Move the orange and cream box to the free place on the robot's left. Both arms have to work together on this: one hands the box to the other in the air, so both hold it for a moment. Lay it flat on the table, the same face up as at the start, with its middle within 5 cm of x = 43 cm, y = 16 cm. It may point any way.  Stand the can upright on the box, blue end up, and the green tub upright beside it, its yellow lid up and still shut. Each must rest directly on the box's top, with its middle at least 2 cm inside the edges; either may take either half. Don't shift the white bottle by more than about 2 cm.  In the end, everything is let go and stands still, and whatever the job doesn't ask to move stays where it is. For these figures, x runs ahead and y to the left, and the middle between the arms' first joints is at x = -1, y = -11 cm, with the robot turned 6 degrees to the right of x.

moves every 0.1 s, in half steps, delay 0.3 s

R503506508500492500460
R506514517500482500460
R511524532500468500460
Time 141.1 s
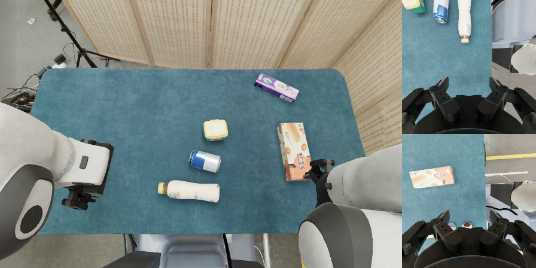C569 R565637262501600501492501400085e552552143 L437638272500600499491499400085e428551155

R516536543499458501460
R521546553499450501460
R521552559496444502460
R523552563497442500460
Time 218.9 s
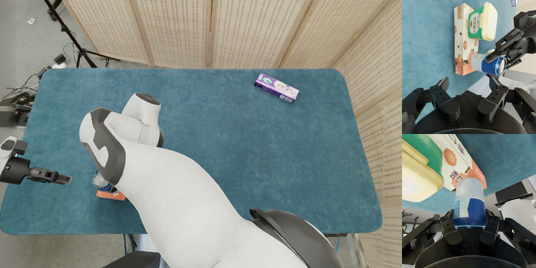C569 R422680275449566445571496430062e514574228 L394679277576564488564423494085e412556229

R487506510
R489506509
R490506507
R494506506
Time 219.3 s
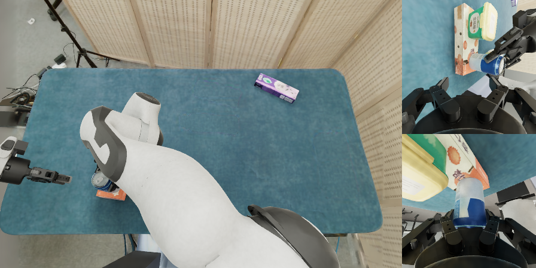C569 R421680276448565444572498430062e514575229 L394679277576564488564423494085e412556229

R494506506
R496506504
R496506504
R496506504
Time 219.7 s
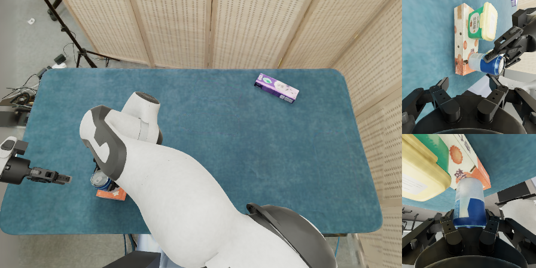C569 R420681276448564444572498431062e513576230 L394679277576564488564423494085e412556229

R496506504
R496506504
R496506504
R496506504
R496506504
R496506504
R497504503
R497502500
R500500497
R501498496500500500490
R501498496500500500524
R501498496500500500524
R501498496500500500524
R501498496500500500517
R501494499500500500508
R501490501
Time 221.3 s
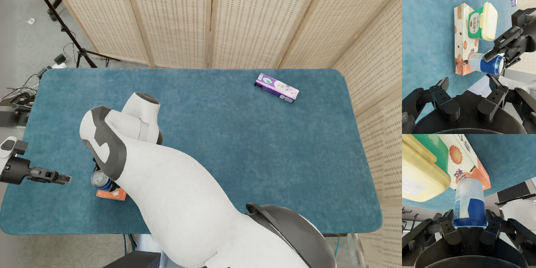C569 R420681276448564444572498431073e513576230 L394679277576564488564423494085e412556229

R501490501
R501490501
R501492501
R503492500
R503494500
R504496498
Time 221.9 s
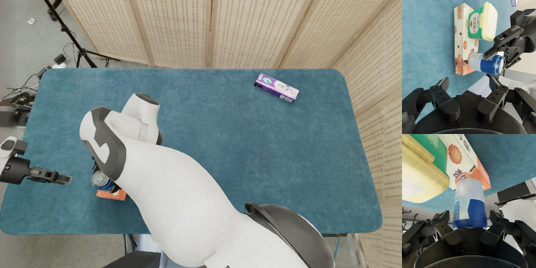C569 R420681276448564444572498431085e513576230 L394679277576564488564423494085e412556229

R511488505
R519480512
R529460522
R539442529
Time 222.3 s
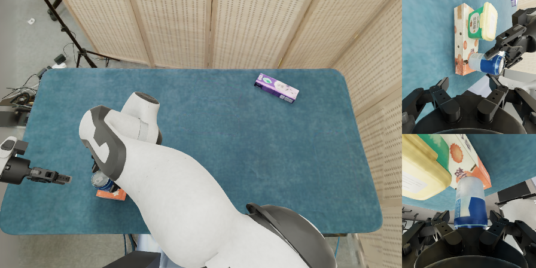C569 R420680276447564444572499431085e514576230 L394679277576564488564423494085e412556229

R545424534
R547412537
R542416532497498494500
R536424526498498493500
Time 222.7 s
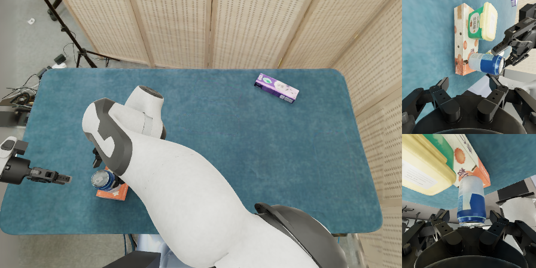C569 R423675280446563445572500430085e516574230 L394679277576564488564423494085e412556229

R524452512498498493500
R514478503497498492500
R508498494496498493500
R507508493496498493500
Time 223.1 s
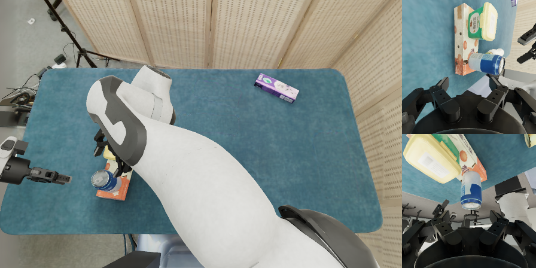C569 R428662286445563445572502430085e521570229 L394679277576564488564423494085e412556229

R506508494496498493500
R506508494497498492500
R506508497496498493500
R501506501
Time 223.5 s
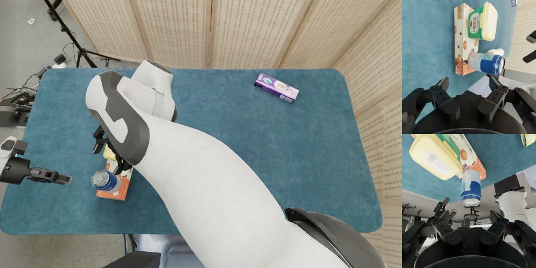C569 R429659286445563445572501430085e522569229 L394679277576564488564423494085e412556229

R497504503
R497504506
R496502504
R497500503
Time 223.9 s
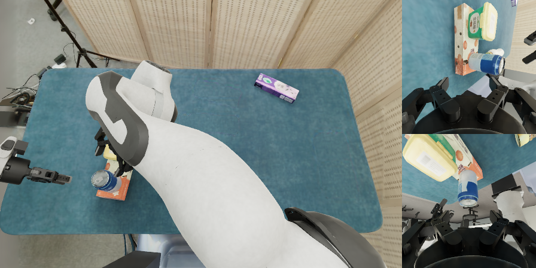C569 R430660285448564443572498431085e521569229 L394679277576564488564423494085e412556229

hold
hold
hold
hold
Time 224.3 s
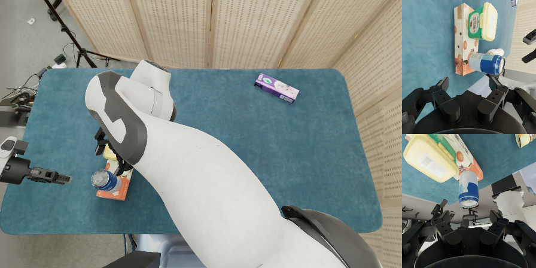C569 R429661286448564443572497431085e521570229 L394679277576564488564423494085e412556229

hold
hold
hold
hold
